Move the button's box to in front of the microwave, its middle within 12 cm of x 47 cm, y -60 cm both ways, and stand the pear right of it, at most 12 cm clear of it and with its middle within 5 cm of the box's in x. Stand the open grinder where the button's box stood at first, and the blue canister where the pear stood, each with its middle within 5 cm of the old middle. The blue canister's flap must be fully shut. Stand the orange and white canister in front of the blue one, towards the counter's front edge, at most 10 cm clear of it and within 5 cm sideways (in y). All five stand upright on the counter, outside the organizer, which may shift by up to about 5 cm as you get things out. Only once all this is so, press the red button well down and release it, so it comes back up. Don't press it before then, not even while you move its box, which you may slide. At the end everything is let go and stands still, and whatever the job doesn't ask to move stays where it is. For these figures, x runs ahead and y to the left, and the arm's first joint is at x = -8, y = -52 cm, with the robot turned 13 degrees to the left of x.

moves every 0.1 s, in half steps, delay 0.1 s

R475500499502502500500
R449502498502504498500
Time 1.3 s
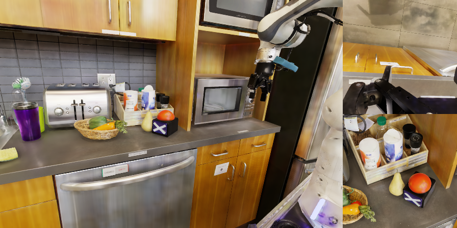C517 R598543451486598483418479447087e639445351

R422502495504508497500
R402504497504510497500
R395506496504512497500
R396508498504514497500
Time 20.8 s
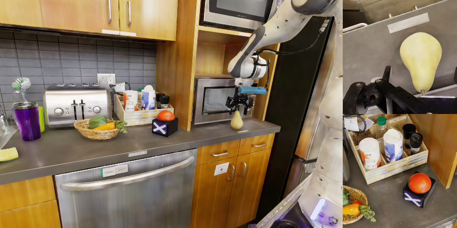C517 R599575503499600504401500487087e612451398

R501500496
R501488475
R499476453
R495462430
R489454410
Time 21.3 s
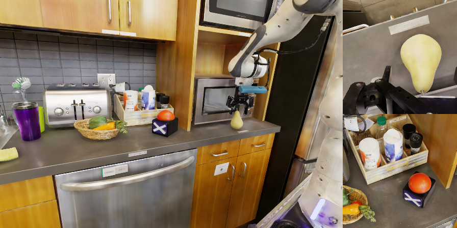C517 R600574502500600503401500486087e613450396

R474452399
R463452395
R450460400
R439466406
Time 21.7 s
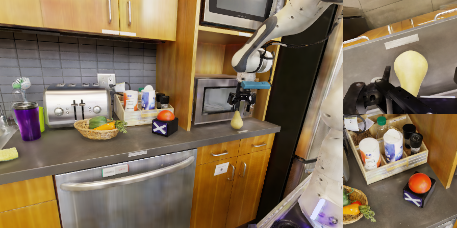C517 R597567491500600503401501485087e618446386

R432474413
R429478418
R428480422
R429480426
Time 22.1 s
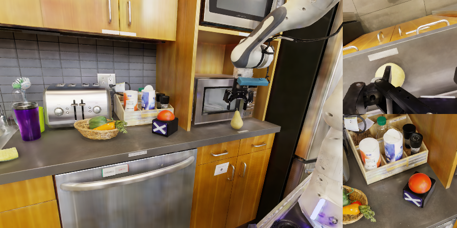C517 R587562480499600503401500485087e621444377

R429480428500500500500
R429480430500496500500
R428482432500490498500
R426482435498486498500
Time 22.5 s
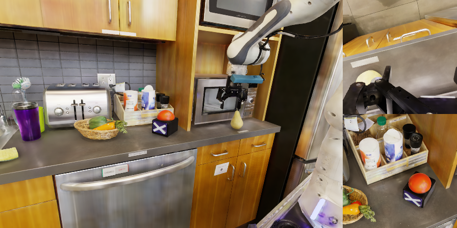C517 R576559471499600503402500482087e623443372

R425484437497480496500
R423486439497476496500
R420486444497468496500
R419486450497462496500
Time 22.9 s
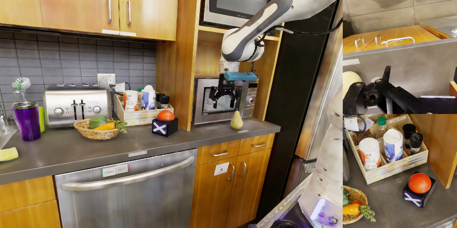C517 R564556462500600502404501471087e623443369

R419486459495454497500
R419486463495450497500
R419490469493448497500
R415494472493448495500
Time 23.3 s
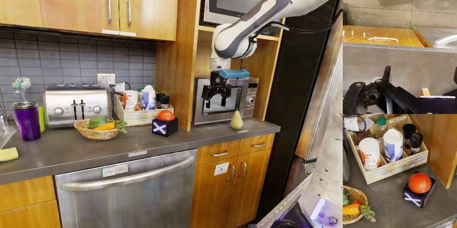C517 R553554455502600501413502450087e622443369

R411498472493448495500
R408500475491446496500
R404502478491446494500
R402504480490446492500
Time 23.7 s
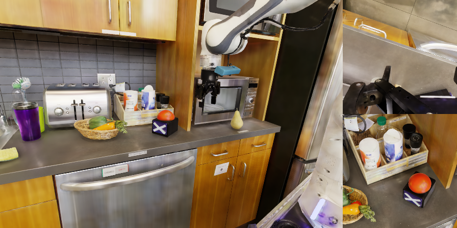C517 R542551450504600501430503429087e618443370

R398506489490448492500
R393508494492448489500
R391510507493452487500
R389514517495454485500
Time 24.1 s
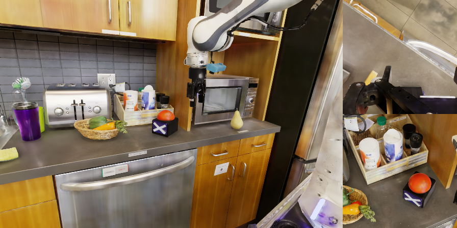C517 R530550447507600499451503413087e611444375

R390518529495458483500
R391520537497462482500
R393524547496466480500
R394526553498470480500
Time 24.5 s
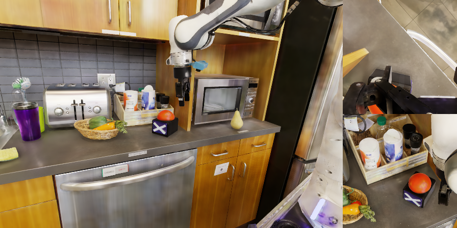C517 R517550449514599501471505404087e600448382

R395528559500476480500
R396530563500478480500
R399532566502482479500
R401532566502482479500
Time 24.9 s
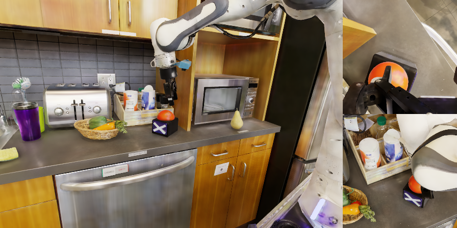C517 R505551456523597504483508402087e586456390

R420530550501488484500
R427530545501490485500
R435526541502490487500
R438522538502490487500
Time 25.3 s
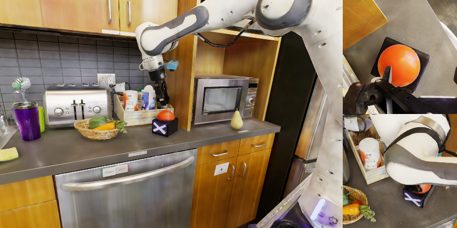C517 R496553463531595506490510401087e575467396

R443522531500490490500
R448524526500492492500
R454526523500492492500
R459524520503494493500
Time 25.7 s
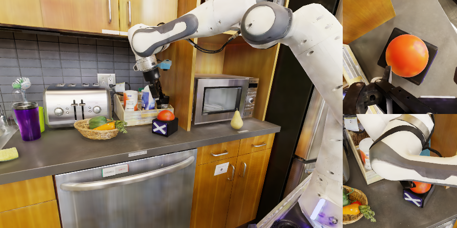C517 R491553468534594507494510401087e568476400

R461524520503494493500
R463522517503494493500
R464522515503494493500
R466524513503494493500
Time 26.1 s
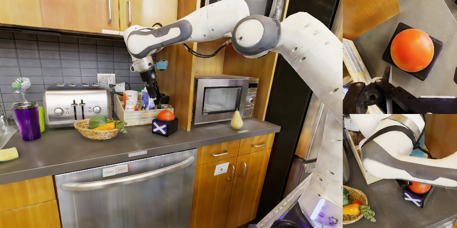C517 R488554470536593508495511401087e563483402

R471524510501494496500
R476524505502494498500
R480522504
R486518501
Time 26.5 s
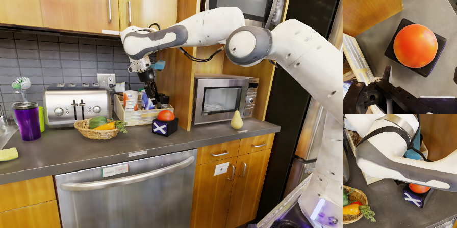C517 R486554472537592508496511401087e560489403

R485518499
R489518498
R491514498
R496508499
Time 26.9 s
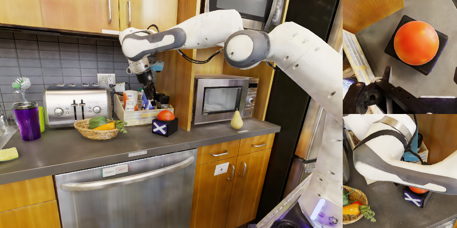C517 R485556471538592510498511401087e559491403

hold
R502496502
R504494501
R504496499
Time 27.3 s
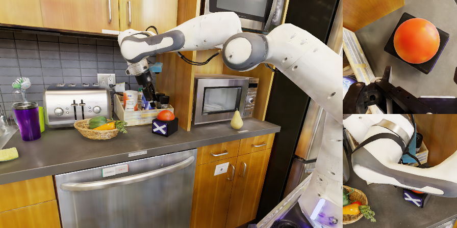C517 R484557472538592510499512401087e558493402

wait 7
R501498496
R501498496
R501500496
R501500496
hold
hold
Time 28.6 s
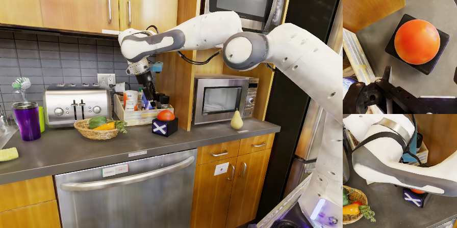C517 R484556472538592510498512401087e559492403

hold
hold
hold
hold
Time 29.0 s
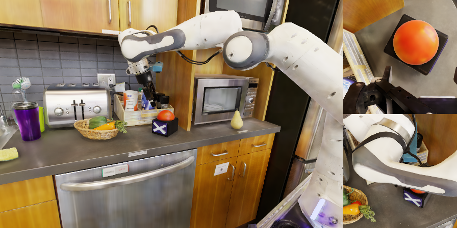C517 R485556471538592510498511401087e559492402

R496526503
R496552503500498500500
R495578505
R491594508500496502500
R491602508
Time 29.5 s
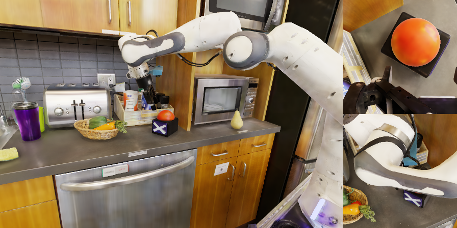C517 R485562471539592509500510401087e559492403

R491604508
R491604508
R489604508
R501582506505504503500
